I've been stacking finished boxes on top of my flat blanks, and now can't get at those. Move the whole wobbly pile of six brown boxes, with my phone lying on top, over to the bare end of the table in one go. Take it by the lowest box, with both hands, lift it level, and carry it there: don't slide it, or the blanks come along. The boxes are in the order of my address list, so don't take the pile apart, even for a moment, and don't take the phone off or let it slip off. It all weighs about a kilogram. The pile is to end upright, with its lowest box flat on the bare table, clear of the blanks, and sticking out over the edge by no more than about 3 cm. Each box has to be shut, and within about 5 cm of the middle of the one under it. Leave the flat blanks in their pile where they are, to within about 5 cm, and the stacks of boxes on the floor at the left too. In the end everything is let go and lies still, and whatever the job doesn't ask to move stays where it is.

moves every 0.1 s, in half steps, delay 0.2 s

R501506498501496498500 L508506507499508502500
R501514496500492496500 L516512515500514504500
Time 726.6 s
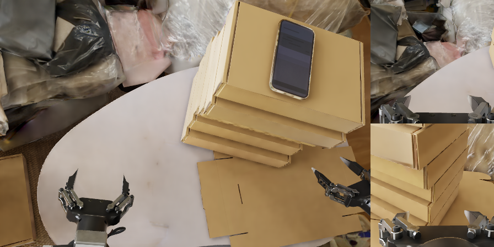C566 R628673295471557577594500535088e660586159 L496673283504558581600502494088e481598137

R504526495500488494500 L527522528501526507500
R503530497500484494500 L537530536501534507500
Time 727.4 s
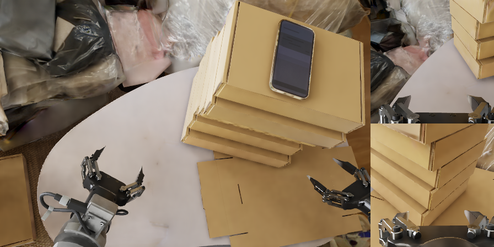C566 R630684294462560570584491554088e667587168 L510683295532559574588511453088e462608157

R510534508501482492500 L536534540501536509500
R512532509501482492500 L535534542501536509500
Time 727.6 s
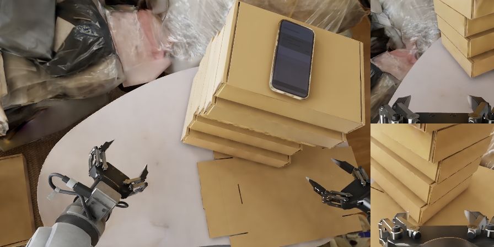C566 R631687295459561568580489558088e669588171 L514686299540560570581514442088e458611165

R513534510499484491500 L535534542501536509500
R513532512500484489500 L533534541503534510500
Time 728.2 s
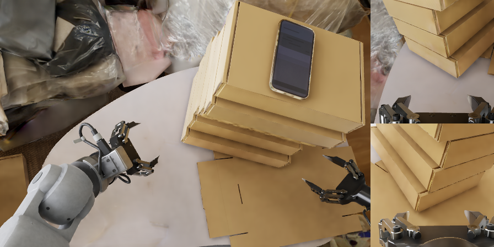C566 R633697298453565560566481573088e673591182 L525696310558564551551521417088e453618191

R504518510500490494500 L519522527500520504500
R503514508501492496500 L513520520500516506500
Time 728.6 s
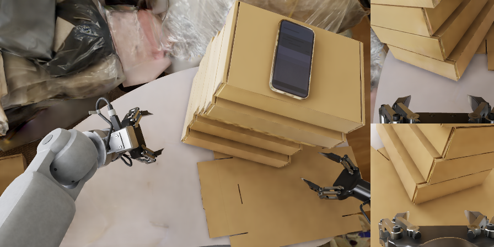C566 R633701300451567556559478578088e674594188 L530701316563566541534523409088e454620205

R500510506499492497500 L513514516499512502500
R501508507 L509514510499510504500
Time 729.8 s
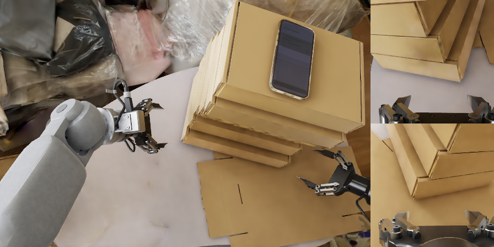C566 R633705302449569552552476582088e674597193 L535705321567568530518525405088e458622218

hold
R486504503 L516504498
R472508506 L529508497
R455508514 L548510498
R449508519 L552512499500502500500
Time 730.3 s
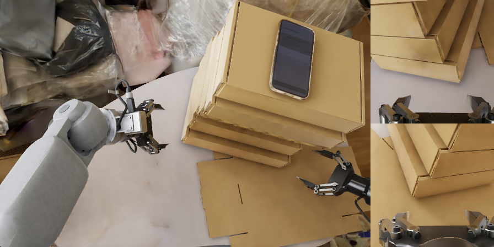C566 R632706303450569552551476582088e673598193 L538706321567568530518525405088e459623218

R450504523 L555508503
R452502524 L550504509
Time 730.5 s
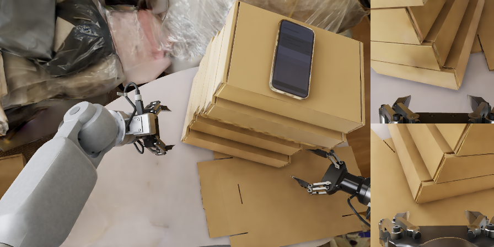C566 R627708304450569552551476582088e672600194 L544707320567568529517525405088e462624219

R463498522 L539502509
R471496519 L529502507
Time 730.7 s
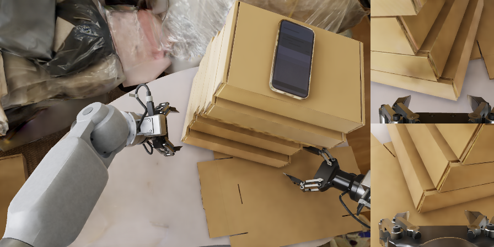C566 R623708306450569551551476582088e670602195 L549708321567568529517525405088e464625221

R476494512 L523498501500502500495
R472492506503500503500 L526494495499502497495
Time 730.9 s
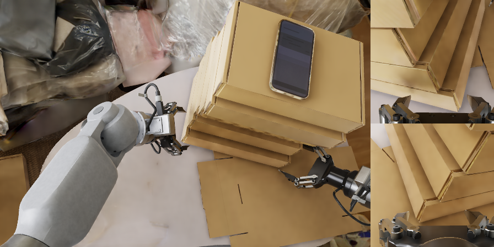C566 R620708308450569552551476582088e669604196 L552708322567568529517525404088e466626222

R467488502504498506495 L535490488500504496492
R463488500503496508495 L546488482500506494494
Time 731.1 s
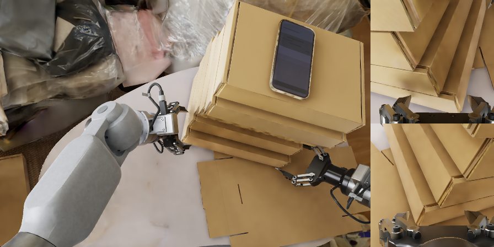C566 R618708309449569552552476582088e669604196 L552708322567569529516525404085e467626222

R454484501503496508495 L556484477499508491489
R446480500503494510489 L564480474500508489489
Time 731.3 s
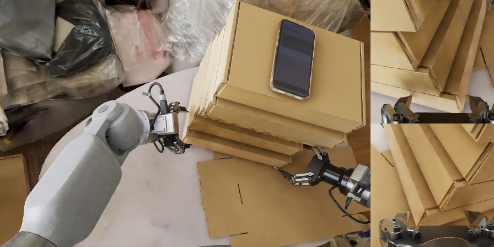C566 R618708309450569552552475582087e669604196 L552708322566569529516525405084e467626222

R446480500503494510495 L564480474500508489495
R441472498504492512489 L566476475501510487495
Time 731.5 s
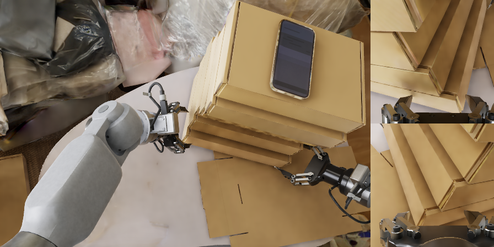C566 R619708309450569553552475581085e669604196 L553708322566569529516525405084e467626222

R438468499506492513489 L569468472501510487495e513506499
R446464500506492511495 L569462472501510487505
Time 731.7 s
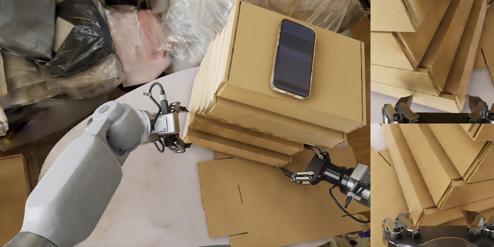C566 R618708309450569553552476582081e669604196 L552708323566569530517525405082e467626222

R444458501506492511495 L569458474501510487500
R447452504507492509495 L564452476503510486500
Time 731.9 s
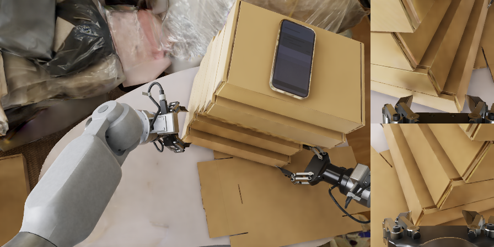C566 R619708309450569553552476582081e669604196 L552708322566569530517525405082e467626222

R447448504507494509505 L560450479503510488500
R447454504508494512500 L560456479501510487500
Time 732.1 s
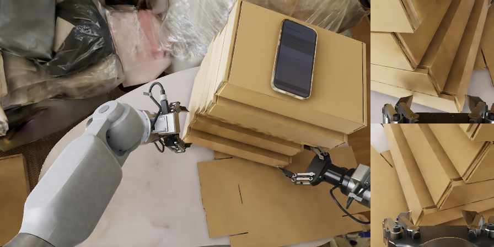C566 R619706308451569552552475582081e669603195 L553706322566568530517526405082e466626221

R446462506508492512500 L560464479501510487500
R445466508508492512500 L559468481501508487500
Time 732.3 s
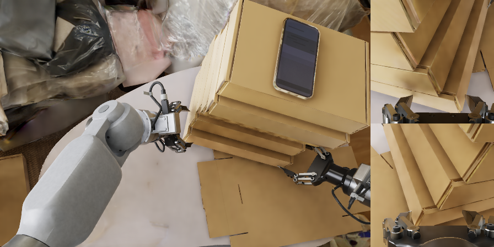C566 R619705308451569553552475581081e670602195 L553705322566568530516526405082e466626221

R445466508508492512500 L559468481501508487500
R445466508508492512500 L559468481501508487500
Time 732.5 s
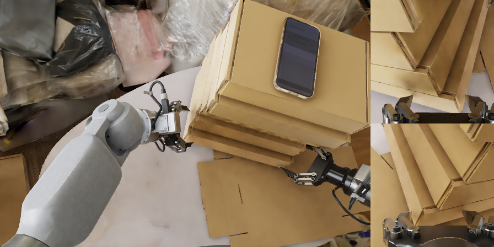C566 R619705308451569553552475581081e670602194 L553705322567568530517525405082e465626221

R446466506506492511500 L560468479501510487500
R446468506506492511500 L560468479501510487500
R446468506506492511500 L560468479501508487500
R438462503508492512500 L554464472501508487500
R429458500508490512500 L550458466501508487500
R419450491508490512500 L540454458501508487500
R413446487506490511500 L535450451501506486500
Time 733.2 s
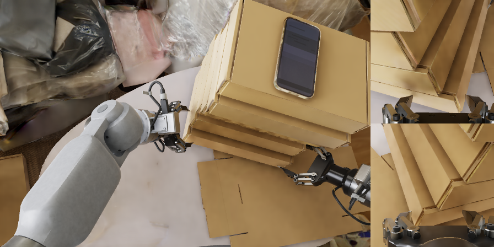C566 R618704308450569553552475582081e670602194 L551704321566568530517526405082e464625220

R403448478506488513500 L525452443501506486500
R397448476507486514500 L518456438501504487500
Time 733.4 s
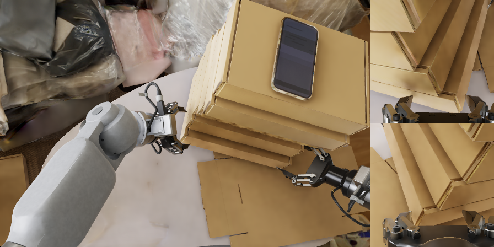C566 R615702306450569552551475582081e670601193 L548702319566568531518526405082e462624217

R391456471507486514500 L509462435501504487500
R387462465506486513500 L504468431501502487500
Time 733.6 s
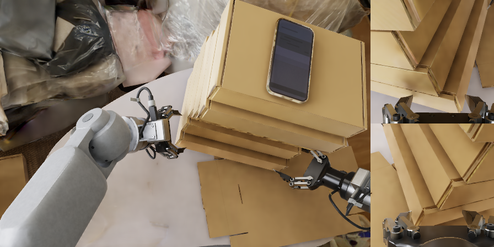C566 R611701304449569552550475583081e670600191 L544701315566568532520526405082e458623212

R401464473506488513500 L519470443501504487500
R401464473506488513500 L520468445503504486500
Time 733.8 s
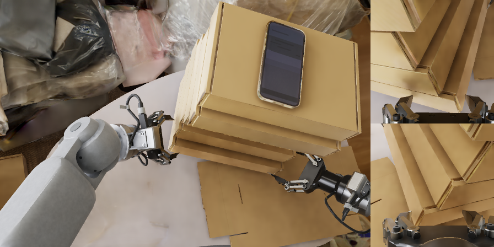C566 R605700300448569550548475584081e670600190 L538701310565568534522526406082e454621207

R393464470506488513500 L510464442503504486500
R400466471506490513500 L518470445501504487500
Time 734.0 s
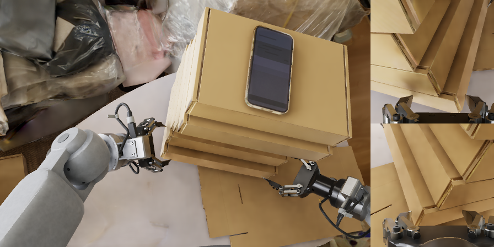C566 R602700299447568550546474585081e669600189 L535700307565568535523526406082e451618202

R402464471506490513500 L518470449501504487500
R397464467504488512500 L512466442503504486500
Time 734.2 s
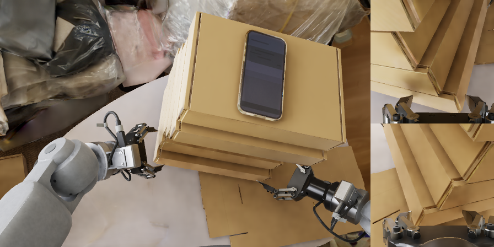C566 R597700295446568549545474586081e669601188 L529701303563568536525526407082e449616198

R402464470503488514500 L518470449503504486500
R400462469505488515500 L516472448503504488500
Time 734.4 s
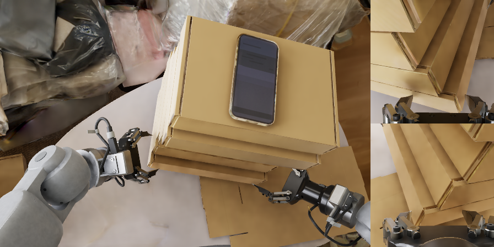C566 R593700293446569548543474586081e668601187 L525700299563568537527526407082e446613194

R396464465506490513500 L511466446503504486500
R401464467503490514500 L517468453501504487500
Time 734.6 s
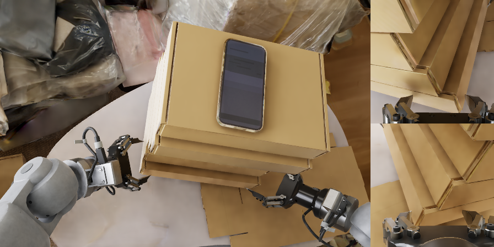C566 R589700291444568547542474587081e667602186 L521700296563568538528526408082e444610191

R403462468503488514500 L517470453501504487500
R397462465503488514500 L510466448503502486500
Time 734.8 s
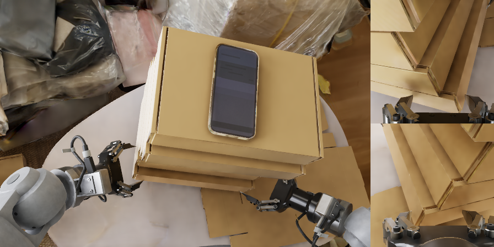C566 R584700288444568547541474588081e666602185 L516701292562568539529526408082e441607187

R401462467503490514500 L514472454503502488500
R401462467503490514500 L513472456503502488500
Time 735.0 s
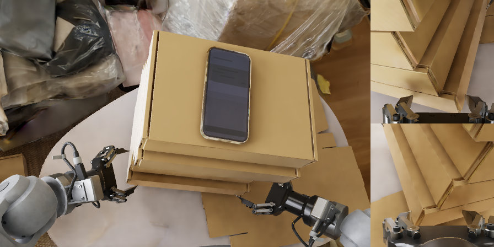C566 R580700285443569545539474588081e665603185 L512700288562568540531526409082e439604185

R396462463503490514500 L507466451505502487500
R404462466503490514500 L513470456504504489500
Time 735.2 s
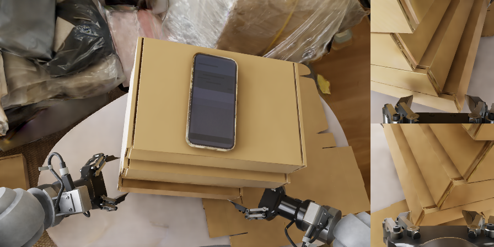C566 R576700283443568545538474589081e664604184 L508700286561568541533526409082e437600181

R402462465503490514500 L513472458503502488500
R396462463503488514500 L506468453503502486500
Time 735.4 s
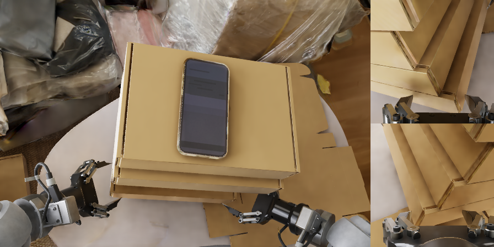C566 R571700280441568544536474590080e663605183 L503701281560568542534526410082e435596179

R405462464502490516500 L513472458503502488500
R402458465502490516500 L512474460504502489500
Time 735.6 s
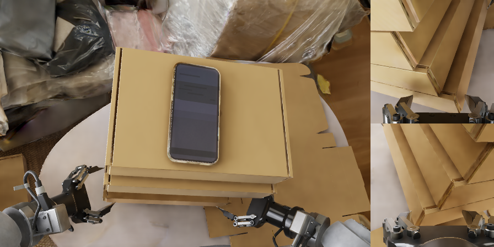C566 R567700278441569543535473590080e662606183 L499700278560567544536526410082e434593177

R393460460503488514500 L501474453504502489500
R401460462502488516500 L507476460502502490500
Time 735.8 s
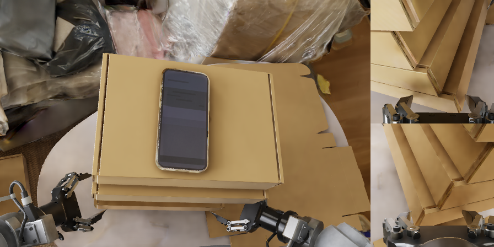C566 R563700276441568542534473590080e660607182 L496699275559567545537527411082e432589175

R405460464502490516500 L510480463502502490500
R400466464502490516500 L507482460504502489500
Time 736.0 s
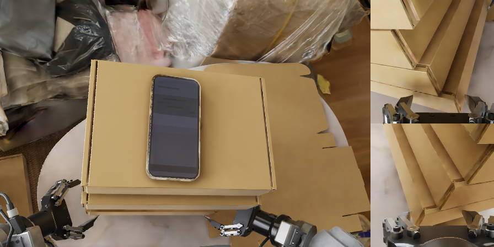C566 R558700273439568541532473591080e659608182 L491700271558567546539527412082e431585174

R397474461500490515500 L504494458504502489500
R405480462500490515500 L511500461503502488500
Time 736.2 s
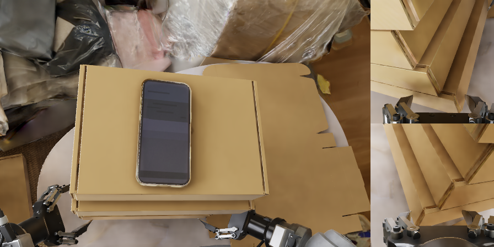C566 R555701271439568541530473591080e657609182 L487700268558567547540527413082e430583173

R425476472500492515500 L529490475502504490500
R434478478500492515500 L537494483502506490500
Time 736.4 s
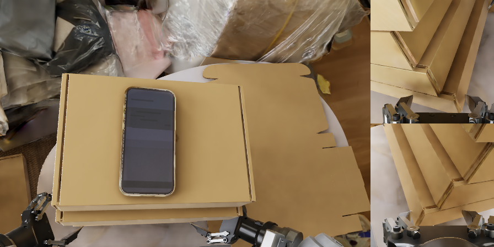C566 R550702269438568540529473592080e655611181 L483702265557567548541527413082e430582172

R434482482503492514500 L538496487504506489500e516520487
R436478481503494514500 L538496487504506489500e516518487
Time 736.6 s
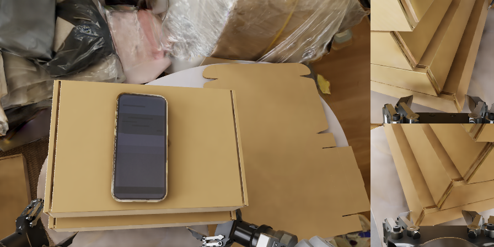C566 R549704268438568539529473592080e654612181 L482703264557567548542527413082e430582171

R443478481501494513500 L540496490502506490500
R447480487501494513500 L543496496504506491500
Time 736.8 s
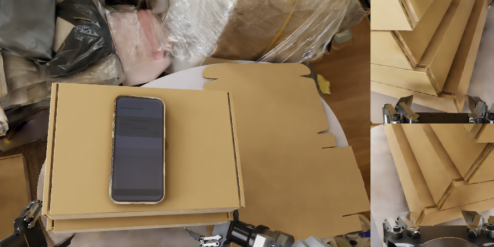C566 R548705267438568539528473592080e653612182 L481705263557567548542527413082e431583170

R449480488501494513500 L545496496504506491500
R452480490501496513508 L541494495501504492500
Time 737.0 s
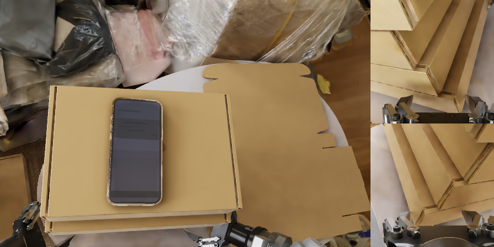C566 R548707267438568539528473592080e653613182 L480706263557567548542527413082e432584170

R454478490502496512500 L538492496501504492500
R459480490502496512500 L536494497503504493500
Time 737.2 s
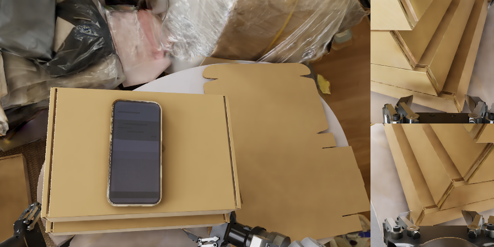C566 R548708267438568539528473592080e652613182 L480707262557567548542527413082e432585170

R460482493500496511500 L536496497503504493500
R460480493500496511500 L535492499503504493500
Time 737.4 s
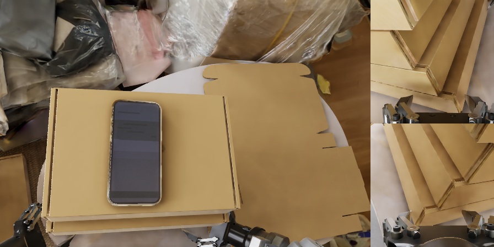C566 R548709267438568539528473592080e652614182 L480708262556567548542527413082e433586170

R459476494502496512500 L534488501503506493500
R460476493501496509500 L537488500503506493500
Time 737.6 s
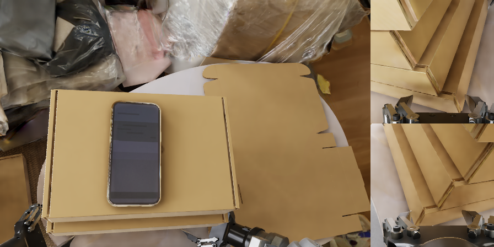C566 R548709267438568538528473592080e652614182 L480709262556567548542527413082e433587170

R460478493501496509500 L539488500503506493500
R461478491501496509500 L539488499501504492500
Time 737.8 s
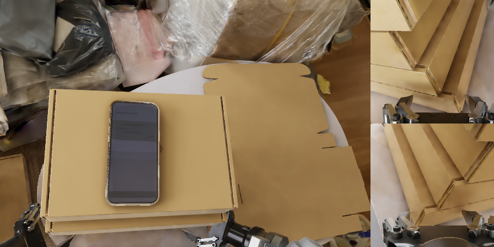C566 R548709267438568539528473592080e651614182 L480709262556567548542527413082e433587170

R500500500500500500500 L500500500500500500500
hold
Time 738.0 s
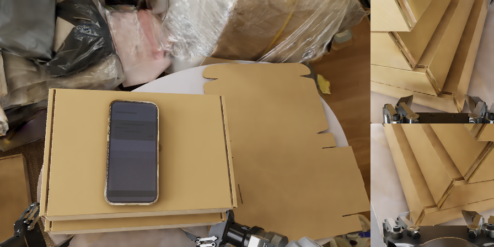C566 R548709267438568539528473592080e651614182 L480709263556567548542527413082e433587170

R498498499 L503498499
R498496499
R496496499
R496496499
R496496499
R496496499
R496498499
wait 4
R507498505497500501514 L496498500497500501514
R513498510496502500507 L489496500493500501500
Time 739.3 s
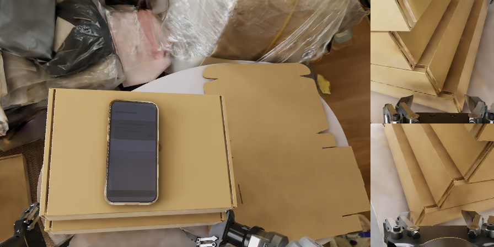C566 R548709267438568539528473592079e651614182 L480709263556567548542527413081e433587170

R529494507 L476492495
R545494501 L465488490
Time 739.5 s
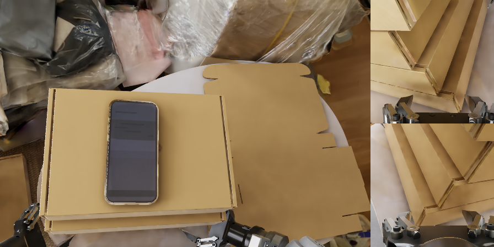C566 R548708267437568537528475593086e652614182 L480709262556569546542525413086e433586171

R555488492 L455482482
R558480491 L448476479
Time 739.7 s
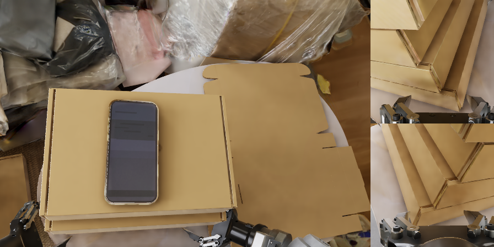C566 R551707267437568538528475593086e654612182 L477708261557568546542525412087e431584171

R552468495 L453464483
R545460494 L459456484
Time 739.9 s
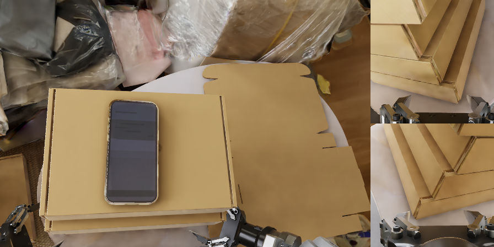C566 R556705266437568537528475593086e658608181 L472705260557568546542525412087e429580171

R531458497 L476454490
R524462499 L485458494
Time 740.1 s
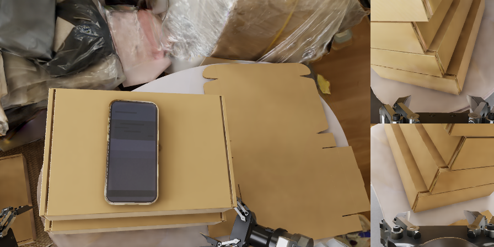C566 R560701265437568538529475593086e661604180 L468701258556569546542525413087e427574172

R514478501 L497474497
R512496503 L501490498
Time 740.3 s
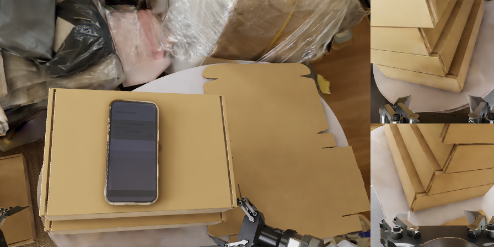C566 R561696265437568538529475593086e664601179 L466697257556569546542525413087e425569173

R510506502
R510506502
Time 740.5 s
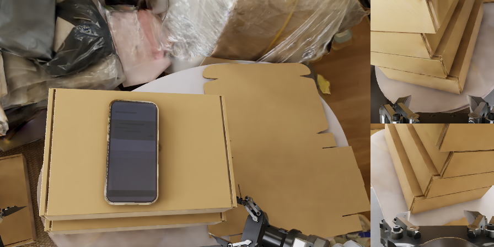C566 R562695265437568538529475593086e665600179 L466696257556569546542524412087e424567174

R510506502
R507506503
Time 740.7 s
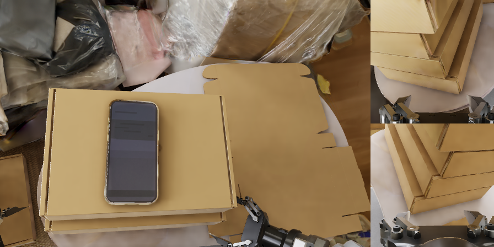C566 R562695265437568538529475593086e665600179 L466696257556569546542524412087e424567174

R504504501
R504502501
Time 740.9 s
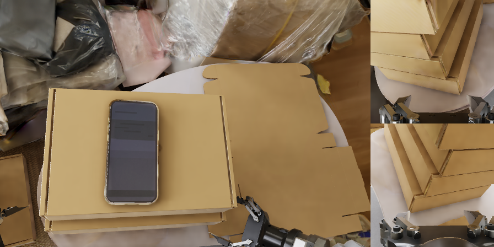C566 R562696265437568538529475593086e665600179 L466696257556569546542525412087e424567174

hold
hold
